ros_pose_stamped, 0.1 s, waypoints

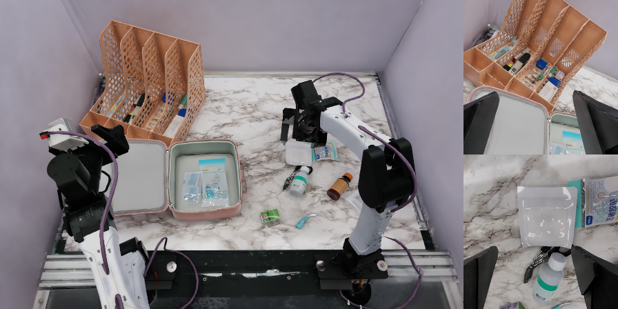R 383 -182 95, 39 -5 -92, -14 -99 -1, 86. L 267 361 310, 99 12 -6, 13 -91 40, 89. Camera -172 50 968, 50 -1 -87, -1 -100 1
right_pose: {position: {x: 0.3833, y: -0.1819, z: 0.0947}, orientation: {x: 0.978, y: -0.067, z: 0.198, w: 0.011}}
right_gripper: {position: 0.0861}
left_pose: {position: {x: 0.2672, y: 0.3614, z: 0.3104}, orientation: {x: 0.702, y: 0.191, z: 0.679, w: 0.100}}
left_gripper: {position: 0.0886}

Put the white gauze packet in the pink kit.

right_pose: {position: {x: 0.3841, y: -0.1956, z: 0.0647}, orientation: {x: 0.983, y: -0.065, z: 0.171, w: 0.012}}
right_gripper: {position: 0.0863}
left_pose: {position: {x: 0.2673, y: 0.3613, z: 0.3099}, orientation: {x: 0.703, y: 0.187, z: 0.678, w: 0.104}}
